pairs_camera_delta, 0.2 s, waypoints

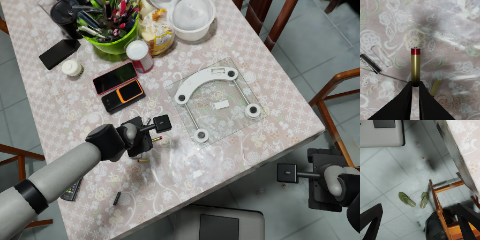R 336 152 608, 13 29 95, 12 -95 28, 89. L -100 66 755, 29 23 93, 32 89 -32, 8. Camera 809, -11 -31 -95

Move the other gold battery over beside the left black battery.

R: grip=-1 | L: position x=-16 y=-8 z=-2 rotation rx=+0.3 ry=+0.2 rz=+2.5 grip=-6
